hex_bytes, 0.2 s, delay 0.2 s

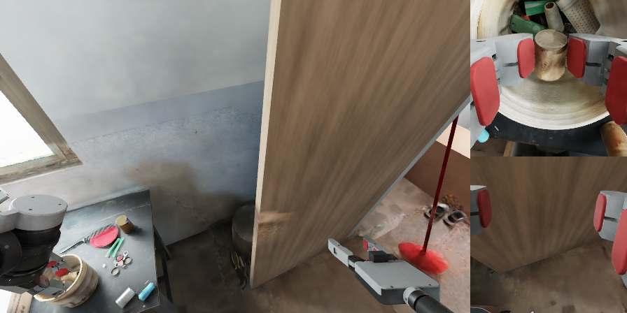R 409 735 307, 0 67 74, 100 -1 1, 106. L -588 802 208, 6 100 3, -53 1 85, 33. Base. Camera 899, 0 70 72, 100 0 0

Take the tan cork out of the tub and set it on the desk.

8008008008008008000008037DB6907F688C85CB17800800800
